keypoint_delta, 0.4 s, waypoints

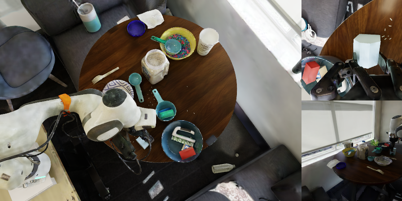R -22 907 116, 23 95 -22, -67 32 67, 46. Camera 968, 0 96 29, 100 0 0

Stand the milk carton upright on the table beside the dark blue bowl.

R500500500512495487489506511
